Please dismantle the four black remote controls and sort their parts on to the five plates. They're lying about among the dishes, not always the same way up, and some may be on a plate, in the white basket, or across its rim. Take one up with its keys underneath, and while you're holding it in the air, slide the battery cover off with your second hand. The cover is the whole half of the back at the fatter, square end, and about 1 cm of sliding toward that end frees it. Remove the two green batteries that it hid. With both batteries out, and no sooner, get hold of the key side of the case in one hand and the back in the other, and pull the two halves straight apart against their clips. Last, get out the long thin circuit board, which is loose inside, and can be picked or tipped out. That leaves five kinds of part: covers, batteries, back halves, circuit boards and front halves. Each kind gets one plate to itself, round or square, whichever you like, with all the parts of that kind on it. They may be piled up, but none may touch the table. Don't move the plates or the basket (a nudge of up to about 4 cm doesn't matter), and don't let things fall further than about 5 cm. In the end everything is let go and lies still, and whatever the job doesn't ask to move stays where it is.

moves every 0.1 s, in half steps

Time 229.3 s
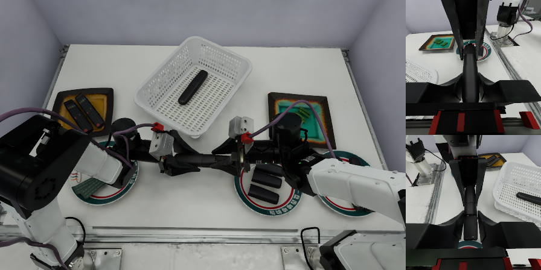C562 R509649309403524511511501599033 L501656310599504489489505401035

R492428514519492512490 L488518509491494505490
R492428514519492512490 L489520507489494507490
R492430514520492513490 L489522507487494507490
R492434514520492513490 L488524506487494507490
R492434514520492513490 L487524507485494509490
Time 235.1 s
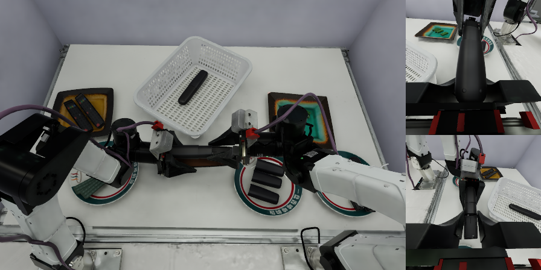C562 R507640311401515508506492599032 L498661311599509494494494400035

R507556501485504493490 L507476501512504494490
R507562501483504492490 L507480501512504494490
R507562501485504493490 L504484501508504496490
R510562500485504493490 L503488502507502498490
R508562499482504494490 L502492501
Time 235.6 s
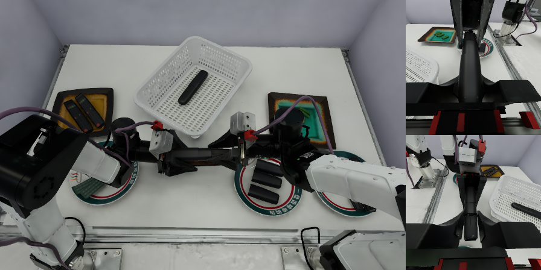C562 R507644311401516507506494600032 L499659311600507493493498400035

R510552500485506493490 L502496501
R508546499485506493490
R508542499487506494490
R508542499488506493490
R508542499488506493490
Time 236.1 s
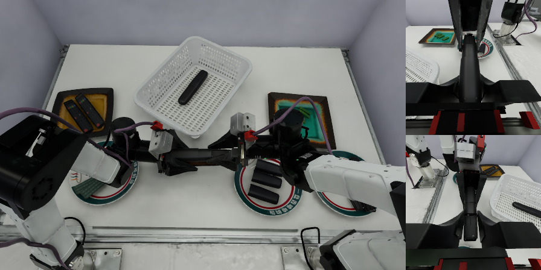C562 R507645311401515507506495600032 L499658311599507493493500400035

R508544499488506493490
R507540501488504493490
R506530502489504494490
R503516502495504496490
R504506501
